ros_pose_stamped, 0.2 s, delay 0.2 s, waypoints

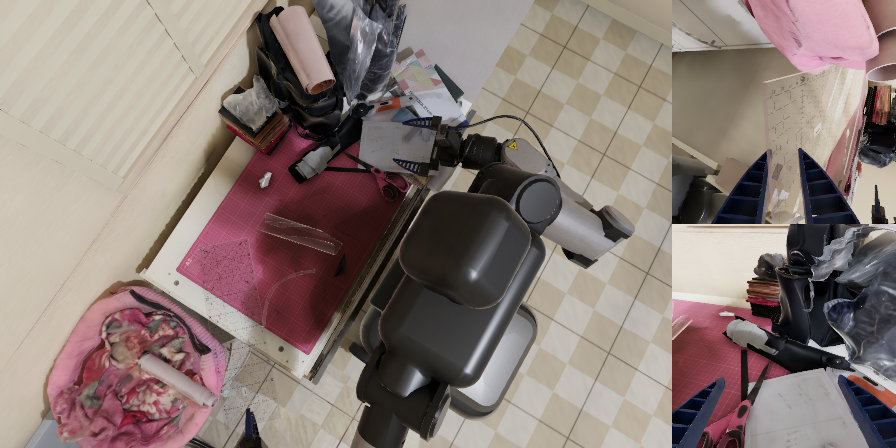R 244 -313 125, 93 27 -26, 28 -96 1, 102. L 213 517 6, 61 -58 -54, 39 -37 84, 23. Camera 182 133 1205, 9 -15 -99, -85 -52 0
right_pose: {position: {x: 0.2436, y: -0.3126, z: 0.1252}, orientation: {x: -0.786, y: -0.113, z: -0.602, w: 0.083}}
right_gripper: {position: 0.1022}
left_pose: {position: {x: 0.2133, y: 0.5166, z: 0.0062}, orientation: {x: 0.807, y: 0.346, z: 0.189, w: 0.440}}
left_gripper: {position: 0.0233}

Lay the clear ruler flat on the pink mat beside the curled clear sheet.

left_pose: {position: {x: 0.1681, y: 0.4825, z: 0.0582}, orientation: {x: 0.720, y: 0.363, z: 0.266, w: 0.528}}
left_gripper: {position: 0.0000}
